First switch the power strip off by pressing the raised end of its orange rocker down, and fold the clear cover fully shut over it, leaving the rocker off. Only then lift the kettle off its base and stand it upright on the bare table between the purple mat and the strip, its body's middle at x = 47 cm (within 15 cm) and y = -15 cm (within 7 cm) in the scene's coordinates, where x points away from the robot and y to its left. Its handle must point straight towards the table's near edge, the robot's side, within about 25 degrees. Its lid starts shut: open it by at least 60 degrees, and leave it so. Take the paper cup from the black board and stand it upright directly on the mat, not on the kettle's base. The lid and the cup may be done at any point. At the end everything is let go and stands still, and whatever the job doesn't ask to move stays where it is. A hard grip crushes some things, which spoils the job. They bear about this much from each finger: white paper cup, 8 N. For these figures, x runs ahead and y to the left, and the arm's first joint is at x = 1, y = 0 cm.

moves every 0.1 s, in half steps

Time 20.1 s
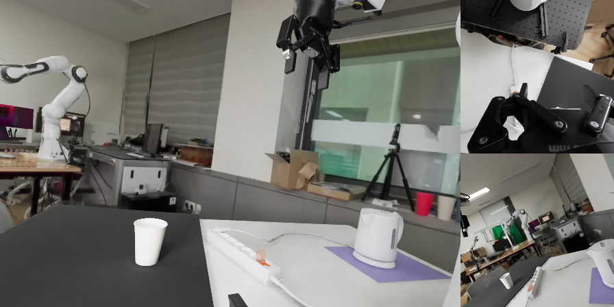C502 R533468377497598481413488452089e591389286

R500516509500500500460
R500532521503500499460
R500556534504500500460
R502574547505498498460
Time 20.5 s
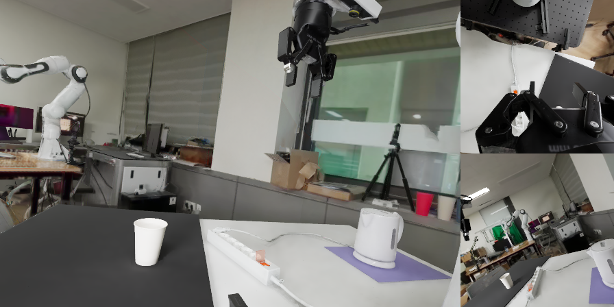C502 R533472380497598482413489453061e590388287

R504580550505496498460
R507584554505496498460
R510584558505496498460
R511586559505498498463
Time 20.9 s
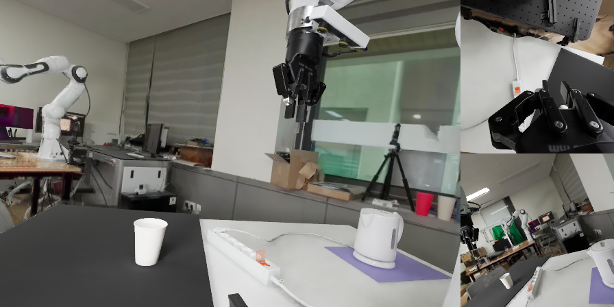C502 R532485387497599485413490451023e587386294

R512562545505498498473
R512562545505498498482
R510564549505496498492
R511574554507496499500
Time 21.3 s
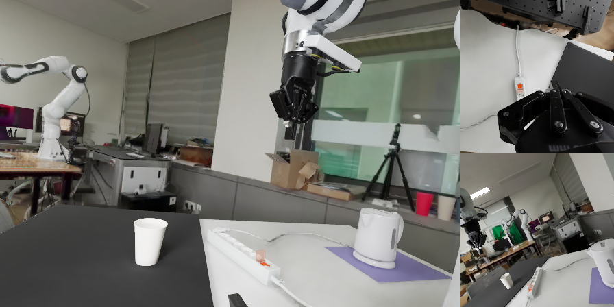C502 R532494393498599487413491451000e583384301

R511560542505496498500
R512564545
R510568549505496498500
R510576556506496497500
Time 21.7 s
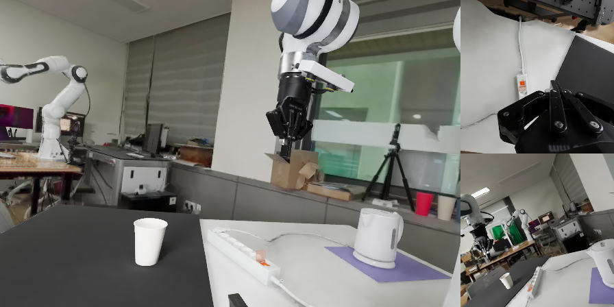C502 R532504399498599489414493450000e579383310

R510562544504498497500
R509566546504498497500
R509568550505496498500
R509576559507496499500
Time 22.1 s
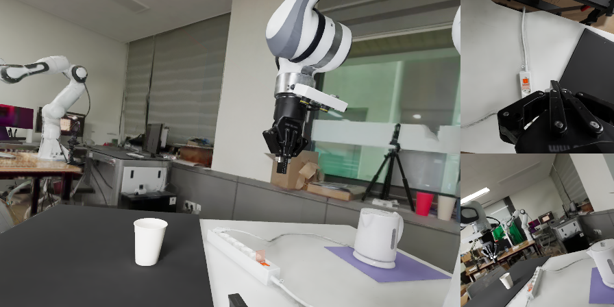C502 R532514404498600492414494450000e575383319

R510558549505496498500
R509562550
R506566556505496498500
R506574565505496498500
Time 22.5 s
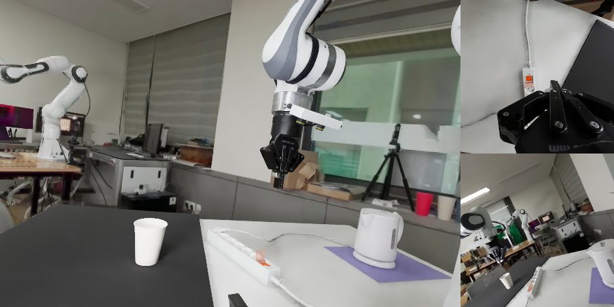C502 R533524410498600494414496449000e571384329

R506560551504496497500
R507564554504496497500
R505568557505496498500
R505570562505496498500
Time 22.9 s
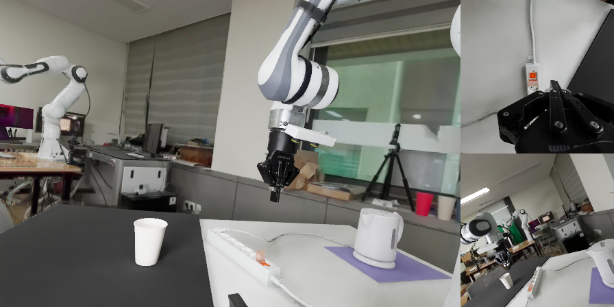C502 R533534415499600496414497449000e567387339

R506560551
R505554549504496497500
R506546544
R505538541
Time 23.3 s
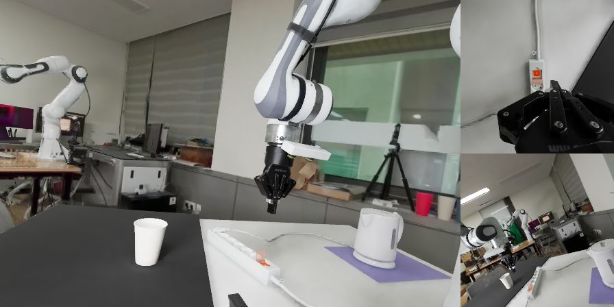C502 R533542420499600498415498448000e563391348

R505534537504498500500
R507528533
R507520529
R506516526
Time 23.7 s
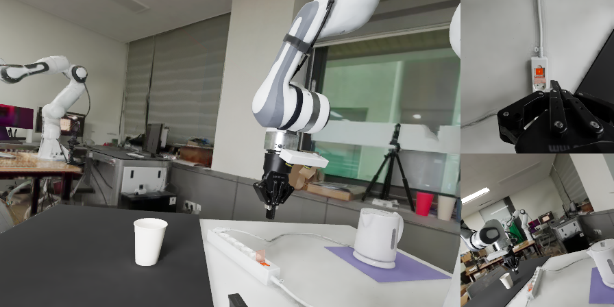C502 R533546423499600499414499448000e562394353

R504514525
R504516525
R505518523503496499500
R506514522
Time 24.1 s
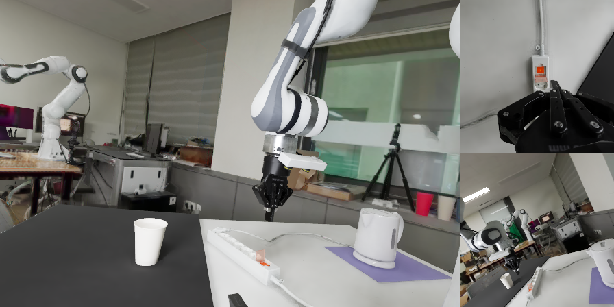C502 R533548424499600499415499448000e561395355

R506510519
R507504517
R507502515
R506500515
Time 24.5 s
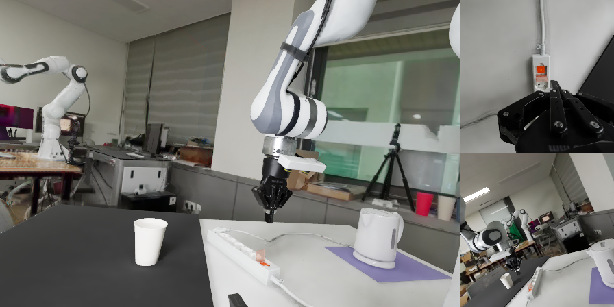C502 R533549425499600499415499448000e561396356

R507500513
R506500510
R505500507
R503500504
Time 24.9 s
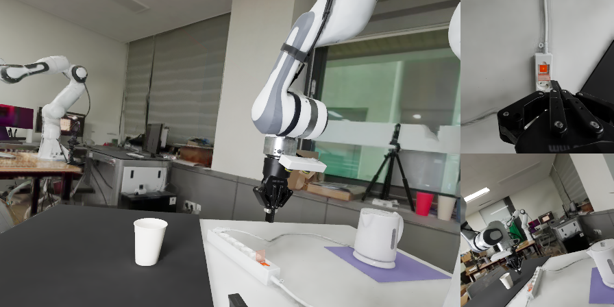C502 R534549426500600500415500447000e561396356

hold
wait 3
R498514499
R497530501
R496554500500498500500
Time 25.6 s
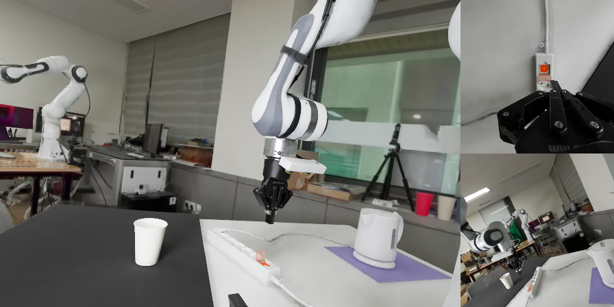C502 R534551427500600500415500447000e560397358

R495568502500496500500
R492570502
R489564503500496500500
R488552505
